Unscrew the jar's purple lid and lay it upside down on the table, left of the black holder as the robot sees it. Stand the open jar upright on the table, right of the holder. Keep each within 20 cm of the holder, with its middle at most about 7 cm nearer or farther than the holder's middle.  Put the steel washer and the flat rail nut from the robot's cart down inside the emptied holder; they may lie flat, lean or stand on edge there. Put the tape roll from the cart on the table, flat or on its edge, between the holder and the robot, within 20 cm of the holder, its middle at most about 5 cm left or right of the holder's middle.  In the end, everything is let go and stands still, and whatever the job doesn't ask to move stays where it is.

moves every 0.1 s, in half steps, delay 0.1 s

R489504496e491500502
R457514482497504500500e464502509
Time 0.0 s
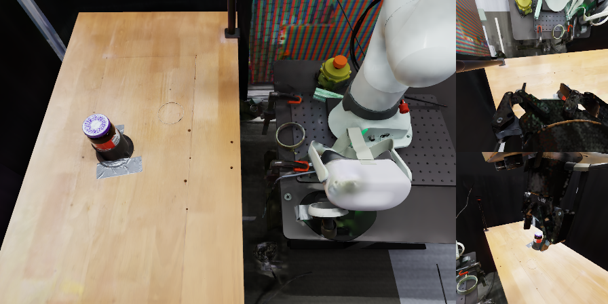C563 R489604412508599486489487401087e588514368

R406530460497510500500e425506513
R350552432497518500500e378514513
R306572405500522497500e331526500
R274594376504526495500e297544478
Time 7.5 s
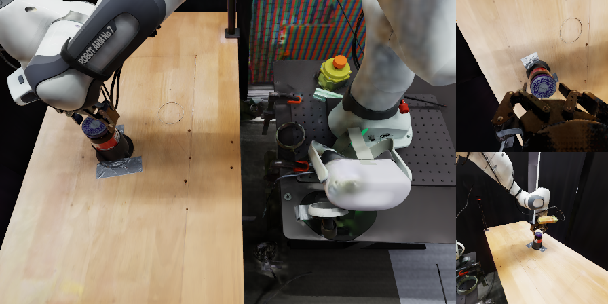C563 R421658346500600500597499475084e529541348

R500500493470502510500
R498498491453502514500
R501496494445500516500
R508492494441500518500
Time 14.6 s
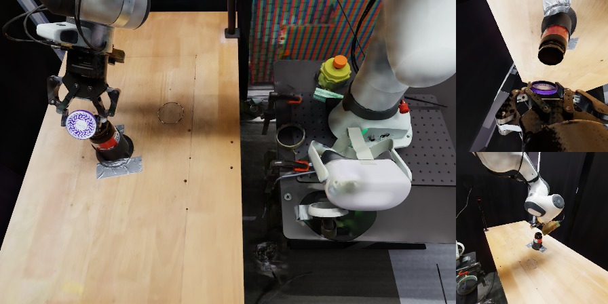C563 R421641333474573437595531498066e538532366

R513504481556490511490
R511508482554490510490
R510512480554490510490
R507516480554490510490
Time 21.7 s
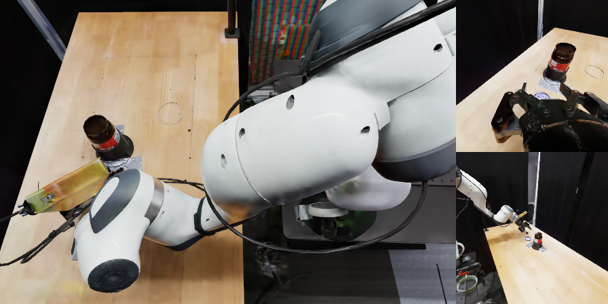C563 R419662319456560567585503553087e545560303

R529458576473530480500
R528460571473528480500
R525466571473528480500
R522472571473526480500
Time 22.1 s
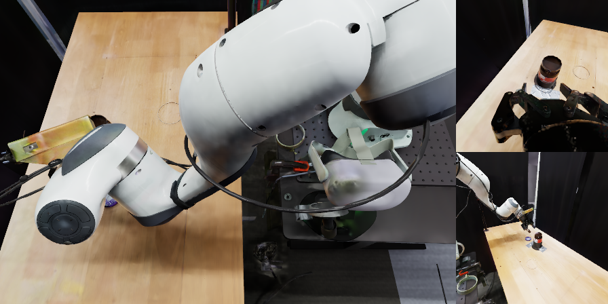C563 R421654331469571564591503541087e542550313

R515506568478522484500
R511538562485516486500
R505568551490510490500
R501588542494506492500
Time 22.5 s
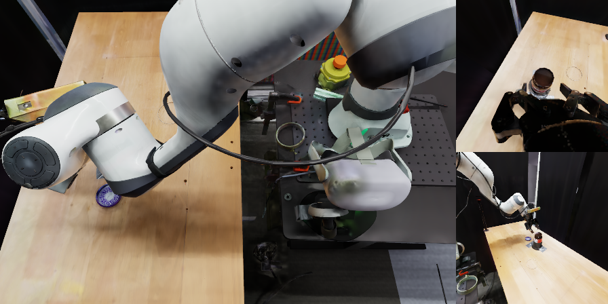C563 R422654343479578560595501532087e539546320

R494584532
R487576529
R485558521
R485544513
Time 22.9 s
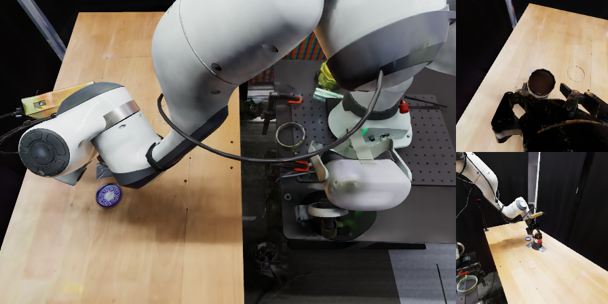C563 R422663347481579559595500531087e536549321

R486532505
R488524501
R487520499
R487520499
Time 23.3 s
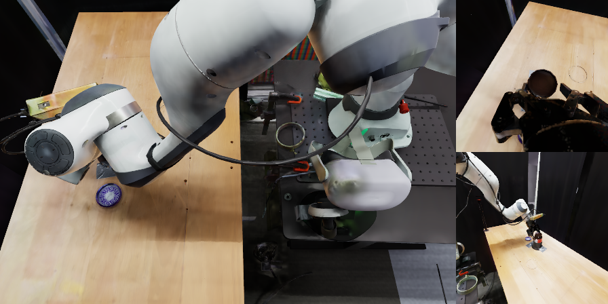C563 R422664348481579559595500531087e535550321

R488520501
R488520501
R487518502500500500460
R487512502503500500460
R490506503503500500460
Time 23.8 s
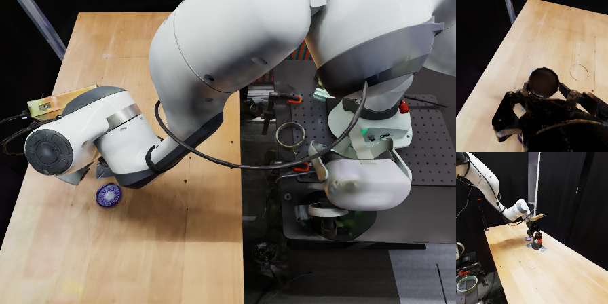C563 R421667348481580558595500531074e534551320

R495500504503500500460
R501500504503500500460
R501500504503500500460
R501500504503500500460
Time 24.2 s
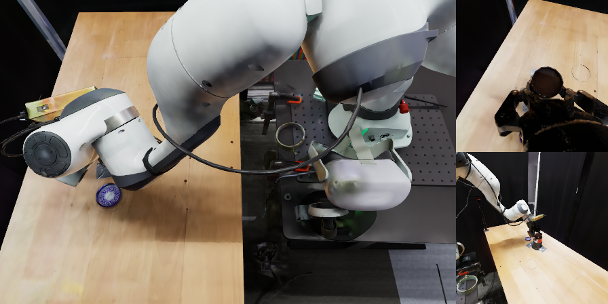C563 R420667348481579558595500531071e534552320

R501500504
R501500504
R501500504
R502500503
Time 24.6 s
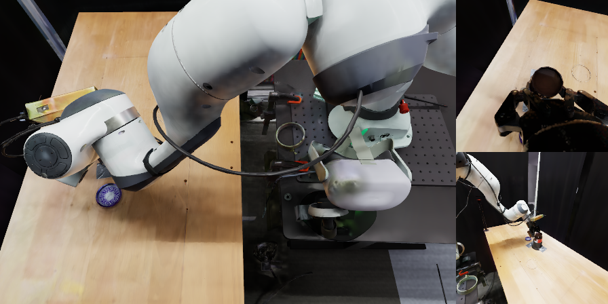C563 R420667348481579559595500532071e534553320

R502482503
R502464503
R502430503
R502396503
R502364503
R501342502
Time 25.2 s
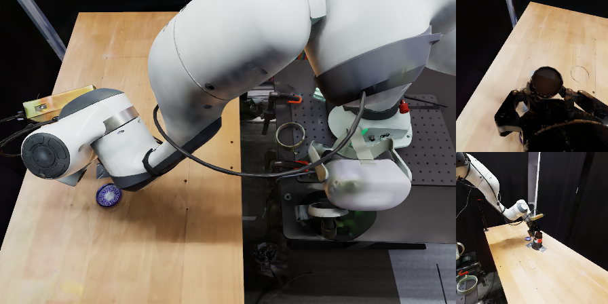C563 R420662348481578560595499531071e535551320

R504366499
R508402497
R508436494
R510458493
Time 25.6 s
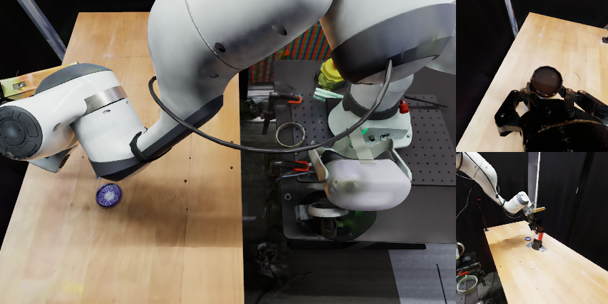C563 R419650349481579559595500530071e538546322

R512466493
R512468493
R512472493
R511480494
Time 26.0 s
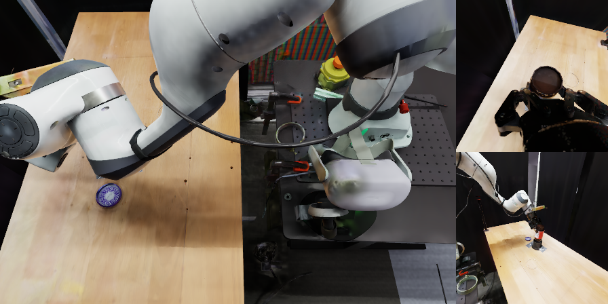C563 R419646348481578560595499531071e539544323

R509492498
R506500498
R502506499
R499508498
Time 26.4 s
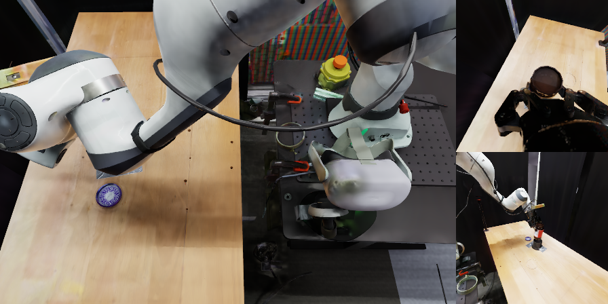C563 R421645348481579559595499531071e540542324

R494506499
R493504500
R491502502
R491502502
R491502502
R491502502
R491502502
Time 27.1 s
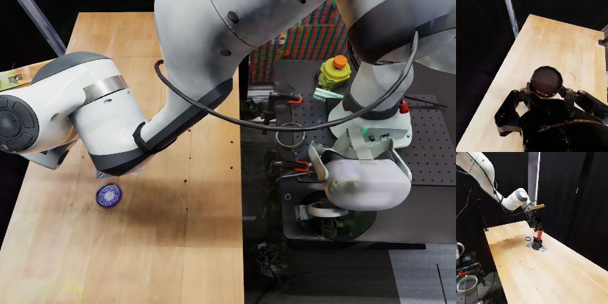C563 R421645348482579559595499531071e540541324

R491502502
R492502499
R492502499
R493502498
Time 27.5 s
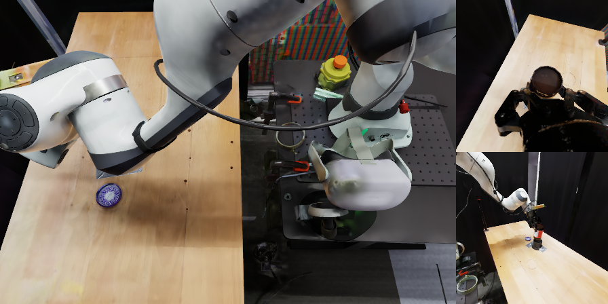C563 R421645348481579559595499531071e540542324

R494500499
hold
hold
hold
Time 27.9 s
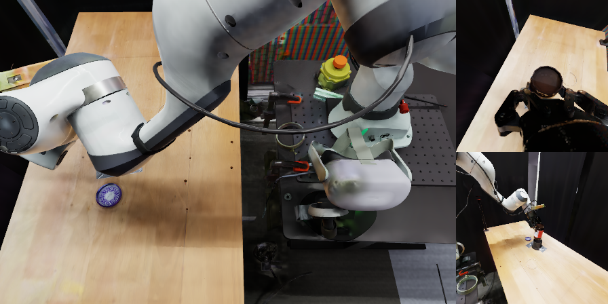C563 R420645348481579559595500531071e540542324

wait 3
R505500516500510500490
R508498531500520500490
R513498555499534498490
R518496571499544498490
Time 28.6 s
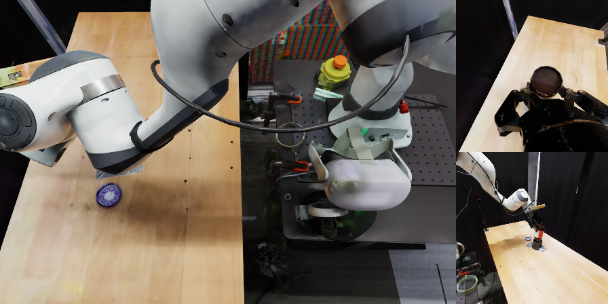C563 R421645352484578560597501525071e539543325

R519498580498552497490
R519498583499554498490
R517504580499554498490
R517510577499552498490
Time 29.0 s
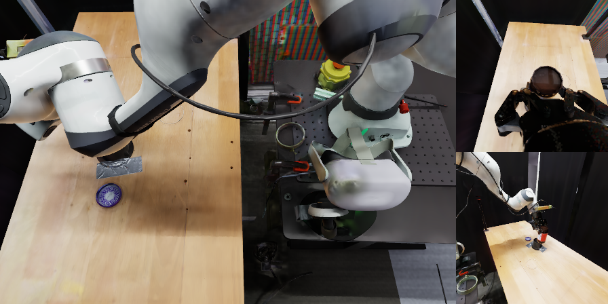C563 R423644365500579562600501500071e534545328

R514532567499544498490
R513550558500536497490
R509570543500524497490
R509582528500514497490
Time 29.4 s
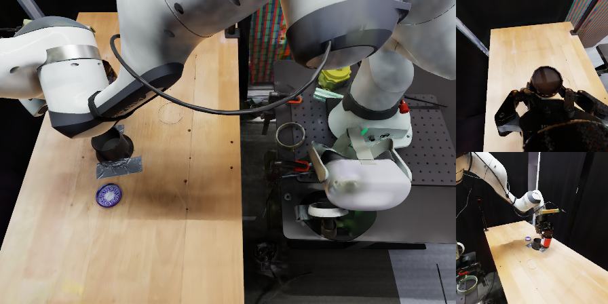C563 R425650377511579561598501481071e529551330

R506586518500508497490
R501588512
R499570506
R500554503
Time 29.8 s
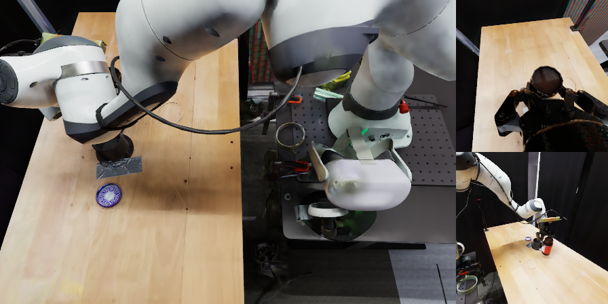C563 R426662380514577562598499479071e525557330

R499538498
R498528494496504501490
R500516493494504502490
R500510493494504502490
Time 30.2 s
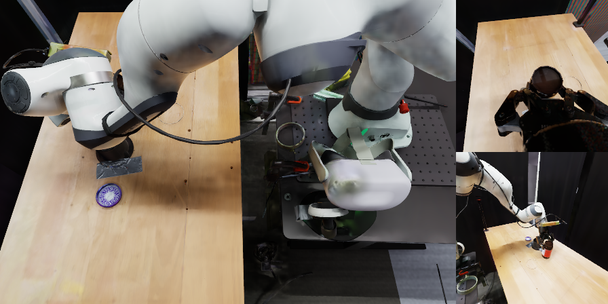C563 R426667381514577562598500479071e523560329

R501506494
R501506494
R502506493496502501517
R502506493496502501517
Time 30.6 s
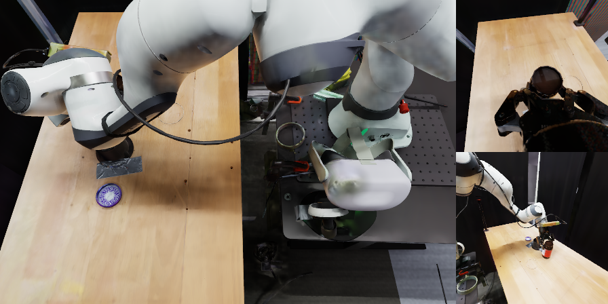C563 R425667381513578562598500479071e523560330

R504506495496502501517
R505506496497502500510
R503484483
R499462468
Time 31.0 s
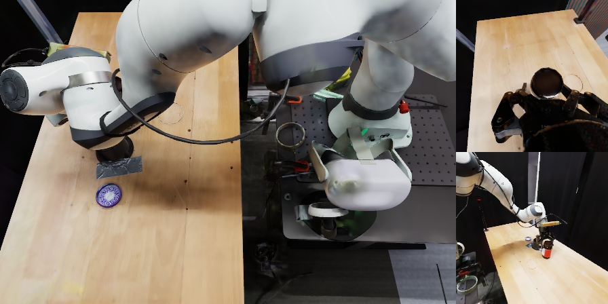C563 R425667380513579560598501478087e523560329

R495424449
R499392434
R519378439499500496460
R541378448501500494460
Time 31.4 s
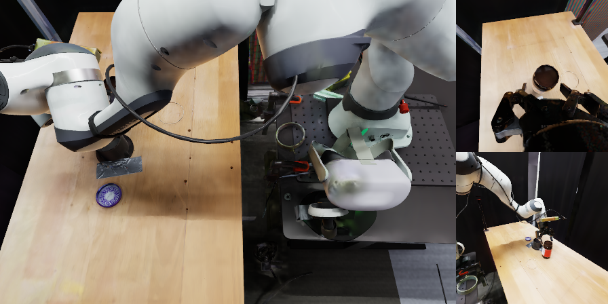C563 R422656372512579560597502478084e525557329

R565396467501500494460
R583414481504498495460
R596430489504498495469
R604436490504498495479
